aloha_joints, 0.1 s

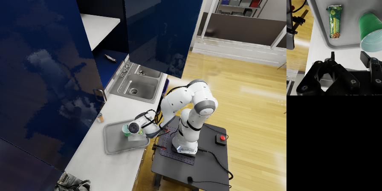R joints 14 -12 5 -154 -42 132 116, 398 37 172, 15 -49 -86, 93 36 -4, 64. Camera 163 588 1287, 20 -61 -76, -95 -30 0
[0.253, -0.207, 0.083, -2.683, -0.727, 2.308, 2.033, 0.72]

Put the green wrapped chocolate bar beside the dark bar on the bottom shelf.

[0.226, -0.102, 0.140, -2.776, -0.978, 2.420, 2.358, 0.71]
